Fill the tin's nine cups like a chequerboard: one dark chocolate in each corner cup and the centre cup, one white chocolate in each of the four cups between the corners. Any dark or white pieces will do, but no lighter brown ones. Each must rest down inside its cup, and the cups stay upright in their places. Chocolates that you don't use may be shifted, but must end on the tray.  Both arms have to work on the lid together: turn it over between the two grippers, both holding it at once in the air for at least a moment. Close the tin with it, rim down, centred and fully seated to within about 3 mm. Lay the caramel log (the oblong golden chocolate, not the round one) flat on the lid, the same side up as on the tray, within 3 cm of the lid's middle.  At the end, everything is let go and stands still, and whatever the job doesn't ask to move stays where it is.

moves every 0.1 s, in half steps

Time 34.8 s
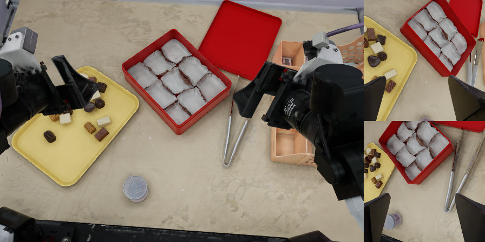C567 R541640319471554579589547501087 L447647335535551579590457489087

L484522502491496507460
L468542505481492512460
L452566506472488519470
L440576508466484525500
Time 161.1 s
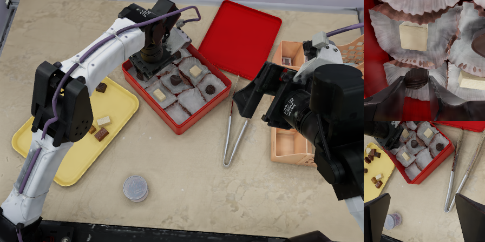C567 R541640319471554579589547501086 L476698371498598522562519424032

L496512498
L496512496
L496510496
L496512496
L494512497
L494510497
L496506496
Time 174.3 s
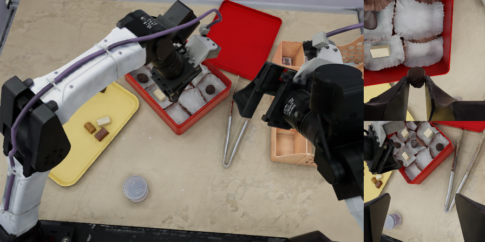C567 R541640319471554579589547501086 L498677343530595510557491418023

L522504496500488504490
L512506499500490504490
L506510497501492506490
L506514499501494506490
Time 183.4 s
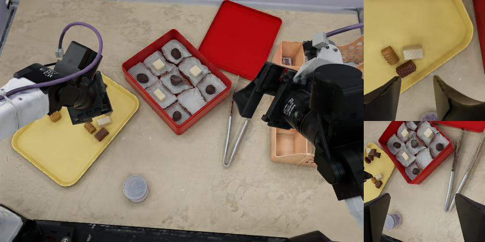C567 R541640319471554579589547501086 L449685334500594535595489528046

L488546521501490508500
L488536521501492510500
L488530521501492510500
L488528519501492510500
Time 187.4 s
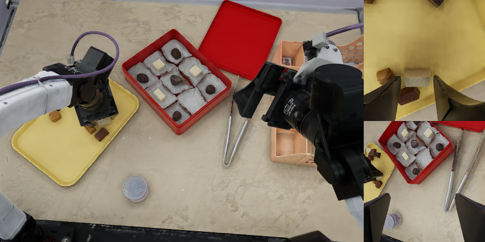C567 R541640319471554579589547501086 L447699337490596527594500533046

L504508504
hold
L502496504
L500494504
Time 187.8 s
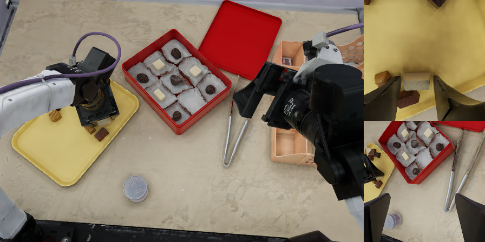C567 R541640319471554579589547501086 L447701337490596526594501533046

L500496502
L500496502
hold
hold
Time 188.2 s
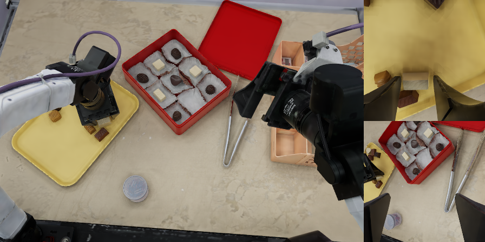C567 R541640319471554579589547501086 L448700338490596526594501533046

hold
L500500498500500500461
L500500498500502500461
L500500500500500500473
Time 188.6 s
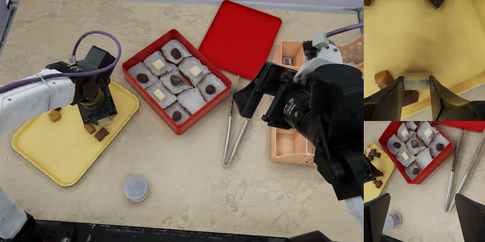C567 R541640319471554579589547501086 L447700338490596526594501533035

L500500500500500500473
L500500500500500500473
L500466500510500495490
L498432500519500490490
L508390501519506490490
L516360500515510491490
L540376502507524493490
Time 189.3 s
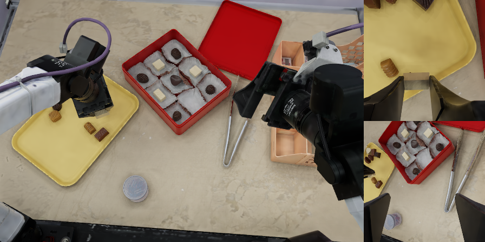C567 R541640319471554579589547501086 L449685340494594535595494532035

L567400506502538496490
L584444496498550498490
L590474494496556500490
L588502498494558501490
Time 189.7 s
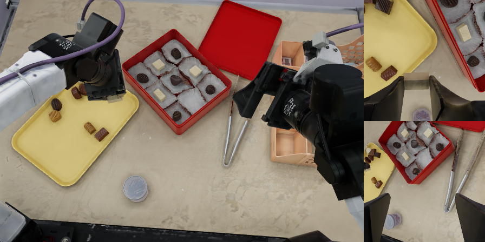C567 R541640319471554579589547501086 L461674343504592538599491512035

L591508503496558500490
L595502511500558496490
L600496513501560494490
L602494513503560494490
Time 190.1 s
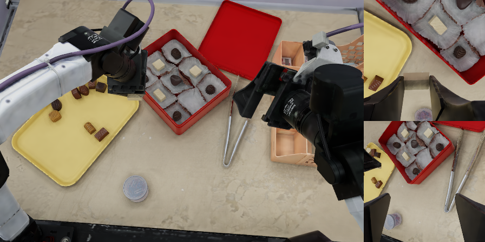C567 R541640319471554579589547501086 L474675345513593534599491486035

L602494513503560494490
L599496511503560494490
L599498511501562494490
L599498509501562494490
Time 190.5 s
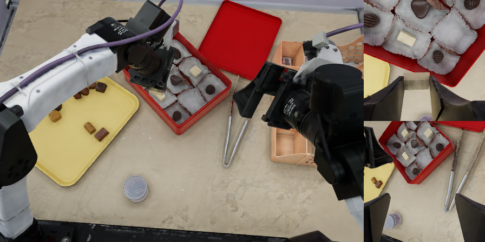C567 R541640319471554579589547501086 L489675349524592531592490461035

L601498507501562494490
L599500503501562494490
L592500499499558494490
L570502495498548496490
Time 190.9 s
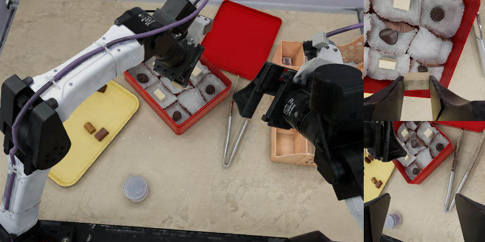C567 R541640319471554579589547501086 L503675353533591526578489439035

L555508491496542498490
L545512486496536498490
L543512486496532498490
L541512486496530498490
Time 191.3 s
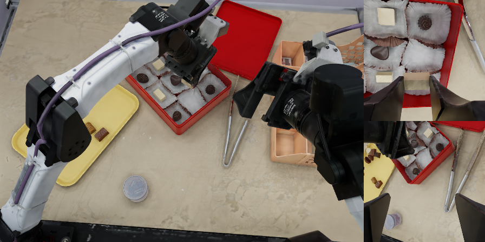C567 R541640319471554579589547501086 L509676354536591521569489429035

L531508485496522498490
L523510484494518499490
L514514481492514499490
L519514486494512499490
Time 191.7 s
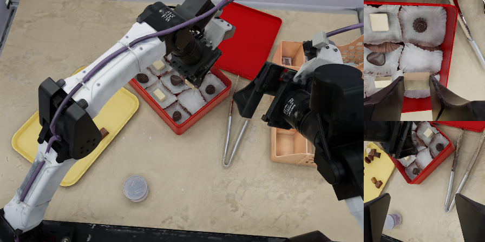C567 R541640319471554579589547501086 L511678354536592517566489425035

L519518486494512499490
L521518488494512499490
L519516486494510497490
L517508484496510496490
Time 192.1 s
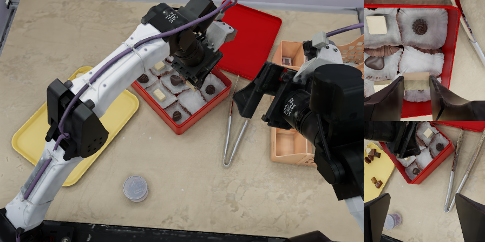C567 R541640319471554579589547501086 L512681354535593515565488425035

L514504483496510496490
L515500485497508494490
L515500485497508494490
L515502485497508494490
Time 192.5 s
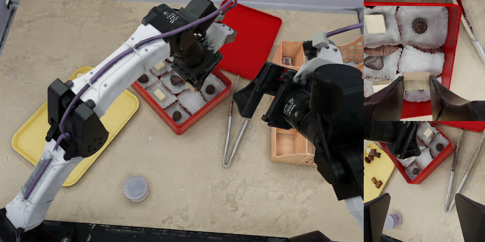C567 R541640319471554579589547501086 L511682354534593514564488424035

L517496486497508494490
L517490490499506494490
L516486495501506494490
L510486501501502494490
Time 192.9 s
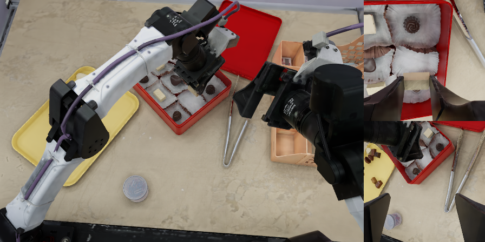C567 R541640319471554579589547501086 L513683351535593511562486423035

L505488506
L503488508
L501490508
L499490506
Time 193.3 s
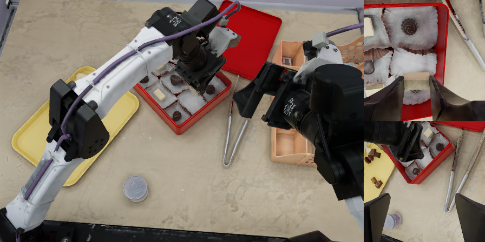C567 R541640319471554579589547501086 L514683351537592511561485422035

L499490506
L498492504
L498492504
L496494502
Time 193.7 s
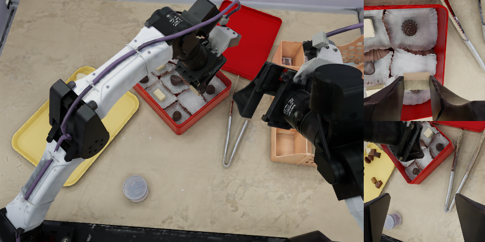C567 R541640319471554579589547501086 L514682352537592512561485422035

L498494502
L498494500
L498494500
L498496500
L498496500
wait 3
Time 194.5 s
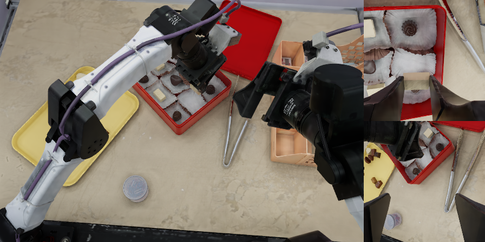C567 R541640319471554579589547501086 L514681352538592512561485422035

L498506500
L498506500
L496536496497500506490
L495558492493500511490
L493568491491500511490
L491574493489500513490
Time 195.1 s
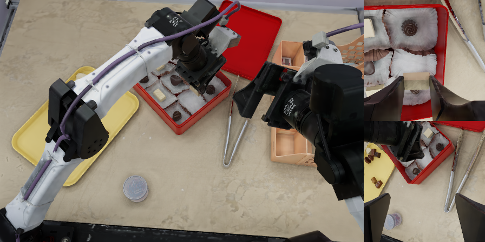C567 R541640319471554579589547501086 L514683352537592511561485422035

L489584493487500515490
L489586493487500515490
L489590491487500515490
L489584491487500515490
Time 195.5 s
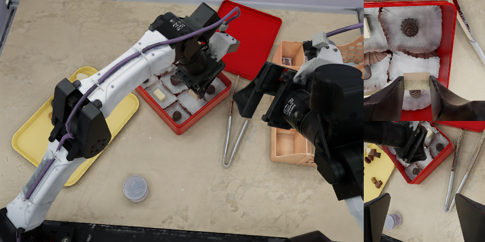C567 R541640319471554579589547501086 L514688351535593509561485422035

L489570493489500513490
L489572493489500513490
L489572493489500513490
L489568491489500513490
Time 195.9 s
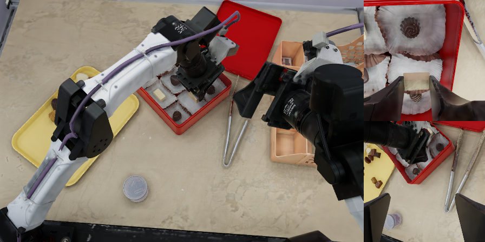C567 R541640319471554579589547501086 L513691351533594507562484423035

L489566493491500513490
L489564493491500511490
L489558493491500511490
L489554495493500511490
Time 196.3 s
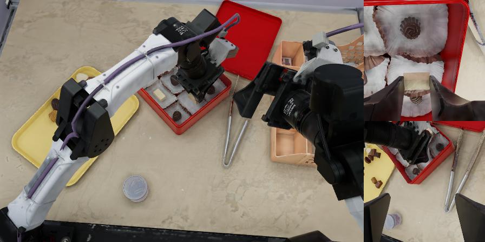C567 R541640319471554579589547501086 L513693351532594507562484423035

L491554493491500511490
L491554493491500511490
L489554493493500511490
L487548489491500511490
L487532489495500509490
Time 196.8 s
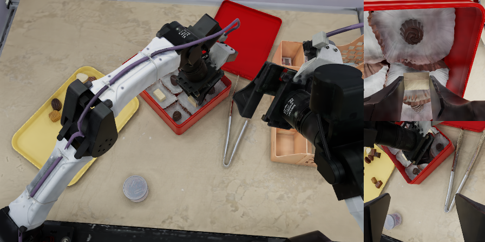C567 R541640319471554579589547501086 L513698350530595504562484423035

L489518495497500506490
L492510497
L496504498
hold
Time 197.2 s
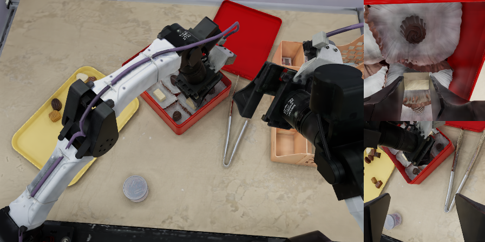C567 R541640319471554579589547501086 L512699350528596503563484424035

hold
hold
L500500500500500500514
L500500500500500500506
L500500498500500500505
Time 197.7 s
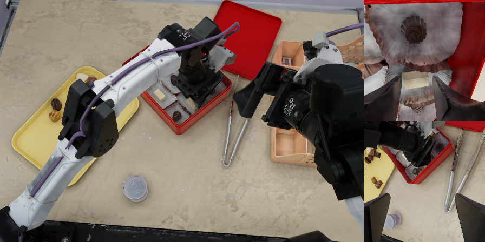C567 R541640319471554579589547501086 L512699350528596504563485424042

hold
hold
hold
L502496502
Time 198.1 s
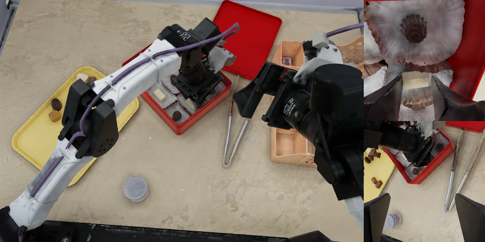C567 R541640319471554579589547501086 L511700349527596503563485424040

R500508516501492494460 L504466504505500493500
R499518532501482488460 L505434506509500489500
R499518536501480488460 L507426507511500487500
R498518546505476485478 L509398509516500482500
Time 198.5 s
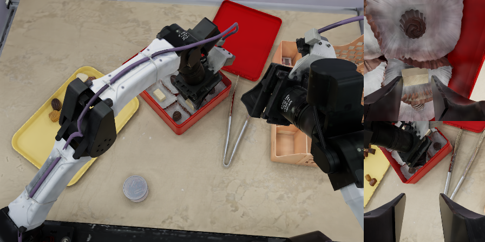C567 R541643321470557576590543504044 L511699349527596503563485424040

R497508551509472485482 L515376513520500478500
R495498555512468483492 L518358516524500476500
R496486545515474489500 L520380518522500478500
R495490549513472487500 L510384517522500474500
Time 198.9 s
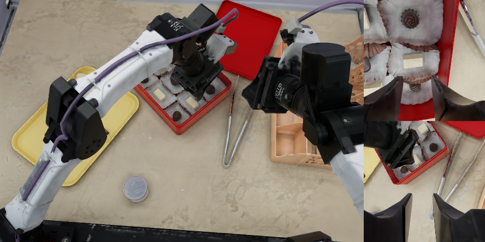C567 R541649328465561571592536514026 L511686350534594509562486423040

R495498551513468485500 L500384516523498470500
R495500557513468485500 L495380515523498466500
R496512567512462481500 L490364519530498453506
R497514571512456477500 L485358530533498443506
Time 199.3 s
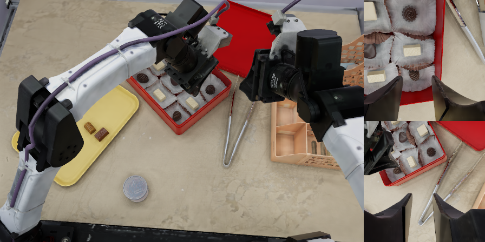C567 R541652336461564566592529527026 L507676348541590516561485423043

R495502559512464483500 L489390527528500451505
R496504563512462481500 L491394533529500447500
R496510561512458479500 L493402531531502443500
R497516575512452477500 L475412516529504441500
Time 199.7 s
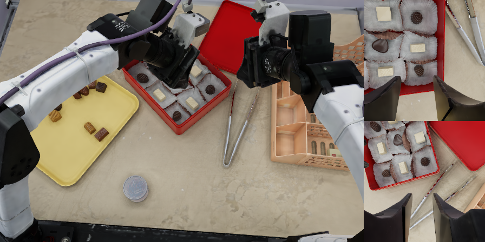C567 R541654348456566561588518544026 L500668349555580524561481423046

R499530576508450473500 L466394521532502435500
R498540568503450472500 L471372531538502430500
R498538562503448472500 L475368529539502428500
R498538560501448472500 L476374522539504428500
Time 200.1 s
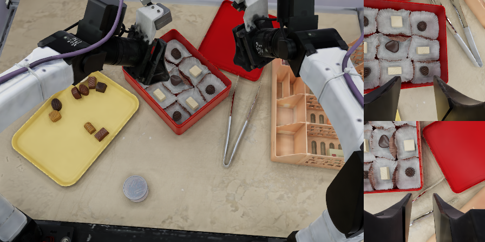C567 R540660362454571553578505562026 L490659352571561535559474424046

R499542556499448472500 L471382517538506430500
R499550554497448472500 L467382515536506432500
R499558548495446472500 L465376515538506432500
R499574534491450473500 L467376509538506436500
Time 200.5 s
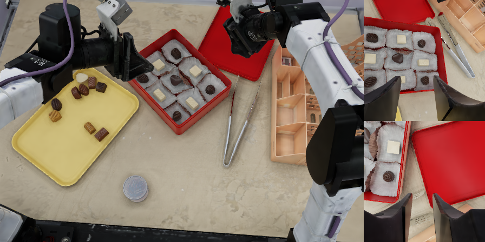C567 R540666376454577544563494578026 L482652354582537543555467423046

R498584520490452475500 L468378505539508440500
R496574502488462481500 L478388500536510450500
R497568492487470487500 L482398498532510457500
R497556488487478491500 L485410493529510463500
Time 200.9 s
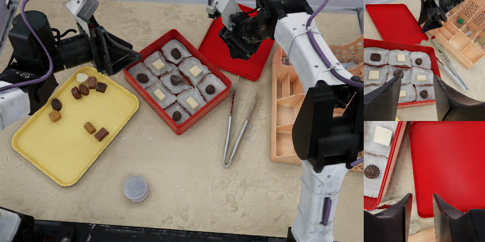C567 R540678380455583533549492587026 L477644356587515547549464421046

R497548486489484493500 L485418491527508469500
R495544486489488495500 L487426491524506474500
R495538486490490497500 L489432491522506478500
R495534486490492497500 L489440489520506482500
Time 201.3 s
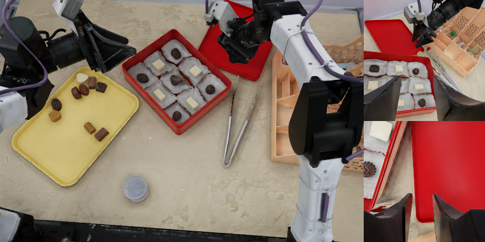C567 R541684380456585529545493589026 L475639356588503547545463419046

R495532486490494499500 L489446489519506484500
R495528488490494499500 L489452491517504486500
R493524489490496499500 L491454491515504487500
R493524491490496499500 L491458491515504489500
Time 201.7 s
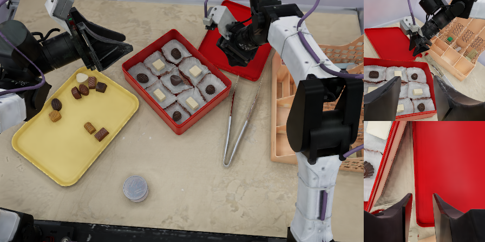C567 R541688380456586526544495590026 L474636356588498547543463417046

R493522489490496499500 L491460493513504489500
R495516486492496499500 L491466493513504491500
R495510486492496501500 L495470492511504493500
R495506486494496501500 L497476492510504495500
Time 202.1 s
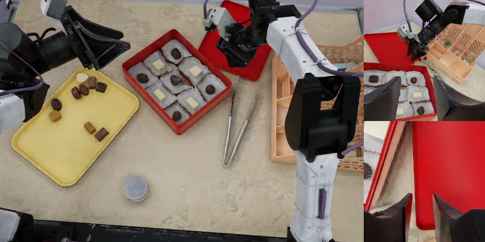C567 R541689380456586525544496590026 L473634356588494546541464416046

R495506486494496501500 L497480494508504497500
R495506486494496501500 L497480494508502497500
R495506486492496501500 L498482496506502497500
R495506486492498501500 L498486496
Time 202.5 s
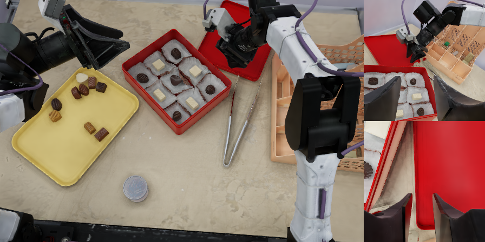C567 R541689380456586525543496590026 L473633356589492546540465415046

R493506489494498501500 L498490498
R493504491 L498492498
R495500494 L500494500
L500496500
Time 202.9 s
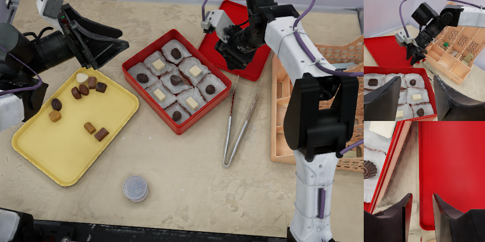C567 R540690378456587522542498591026 L472632355589491545540466415046

L500496500
hold
hold
hold
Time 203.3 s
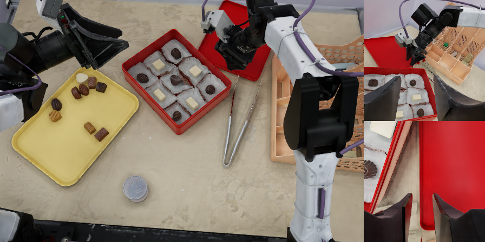C567 R540690378456587522542498591026 L472631355589491545540466415046

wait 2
R494514501498498500500
R490524499496498500500
R490528499
R492534501494498499500
R492530503
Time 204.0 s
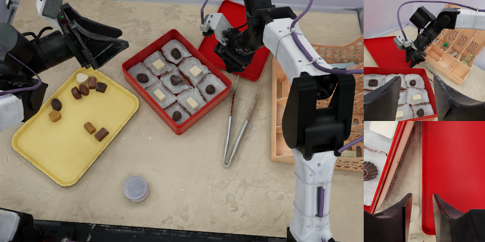C567 R539694378456588519542501591026 L472631355589491545540466415046

R492528505
R495520507498500500500
R495516509
R495518511500500500500
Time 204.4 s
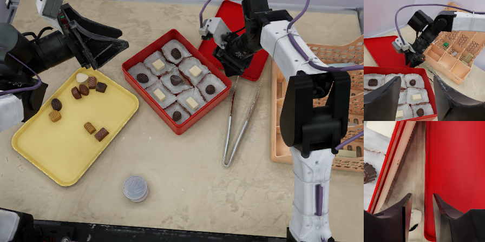C567 R539697377456588517542503591026 L472631355589491545540466415046

R495516511
R495510513
R495502513
R493498515
